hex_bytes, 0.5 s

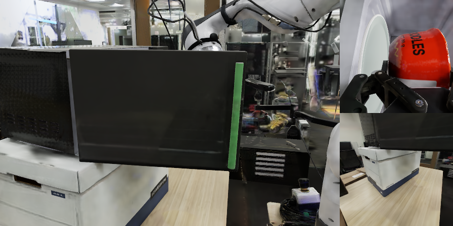R -163 149 776, -98 12 -18, -12 -99 -2, 78. Camera 589, 0 26 96, 100 0 0

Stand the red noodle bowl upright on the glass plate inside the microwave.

7937E099F90177C8151A4
